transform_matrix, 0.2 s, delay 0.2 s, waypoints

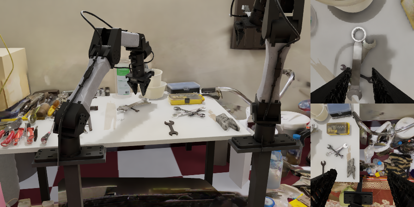R 272 -356 310, 44 2 -90, -2 -100 -3, 94. L 473 57 68, 21 -6 -98, -59 -81 -7, 41. Camera -845 166 456, 94 -13 -32, -14 -99 0
right matrix: 0.900 -0.020 0.435 0.272 -0.032 -0.999 0.021 -0.356 0.434 -0.033 -0.900 0.310; gripper: 0.094
left matrix: 0.782 -0.588 0.207 0.473 -0.589 -0.806 -0.065 0.057 0.205 -0.071 -0.976 0.068; gripper: 0.041

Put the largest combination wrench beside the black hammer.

left matrix: 0.772 -0.612 0.175 0.484 -0.614 -0.788 -0.047 0.071 0.167 -0.071 -0.983 0.061; gripper: 0.042
